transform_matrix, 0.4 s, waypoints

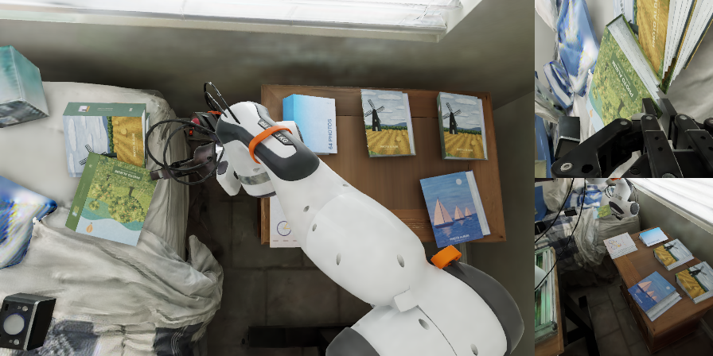R 575 499 43, -12 91 -39, 30 -34 -89, 12. Camera 427 323 876, 15 -9 -98, -5 -100 8
matrix: 0.945 0.305 -0.121 0.575 0.225 -0.335 0.915 0.499 0.238 -0.891 -0.386 0.043; gripper: 0.012

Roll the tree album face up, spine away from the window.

matrix: 0.936 0.334 -0.113 0.527 0.235 -0.350 0.907 0.467 0.264 -0.875 -0.406 0.041; gripper: 0.000
